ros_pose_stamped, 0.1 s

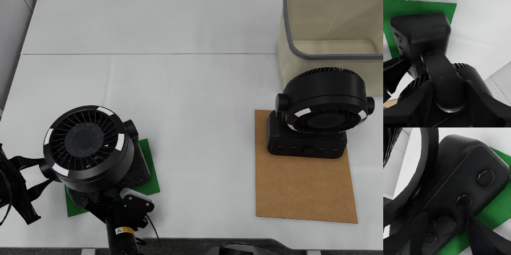R 229 212 45, 83 32 -46, -12 -70 -71, 48. L 233 335 182, 60 -36 -71, 78 47 41, 39. Camera 0 3 854, 45 2 -89, 2 -100 -2
right_pose: {position: {x: 0.2292, y: 0.2116, z: 0.0454}, orientation: {x: -0.823, y: 0.231, z: -0.414, w: 0.314}}
right_gripper: {position: 0.0477}
left_pose: {position: {x: 0.2330, y: 0.3350, z: 0.1816}, orientation: {x: 0.513, y: 0.770, z: 0.016, w: 0.378}}
left_gripper: {position: 0.0393}

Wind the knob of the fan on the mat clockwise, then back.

right_pose: {position: {x: 0.2275, y: 0.2155, z: 0.0445}, orientation: {x: -0.823, y: 0.228, z: -0.410, w: 0.319}}
right_gripper: {position: 0.0474}
left_pose: {position: {x: 0.2328, y: 0.3349, z: 0.1817}, orientation: {x: 0.513, y: 0.771, z: 0.016, w: 0.378}}
left_gripper: {position: 0.0199}
